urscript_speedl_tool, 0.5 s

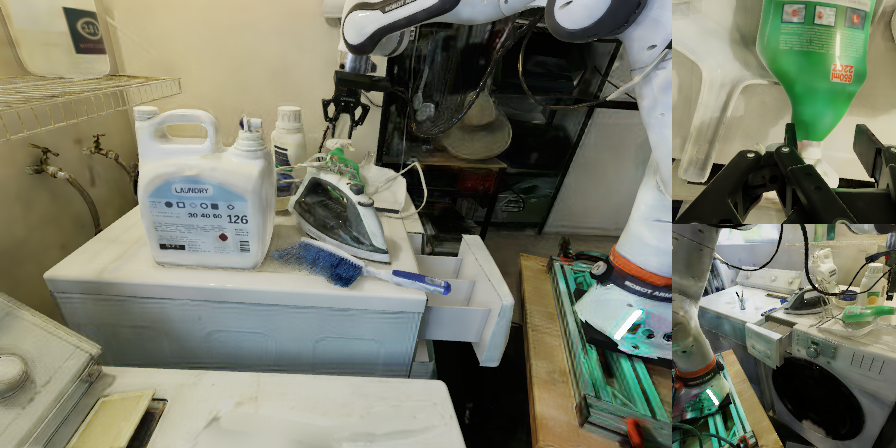R 25 216 964, -10 99 5, -98 -9 -17, 47. Camera 485, 2 47 88, 100 -4 0

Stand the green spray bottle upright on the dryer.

speedl(in_tool([-0.047, -0.005, 0.082, -0.02, -0.02, 0.10]), a=5)
rq_move(116)
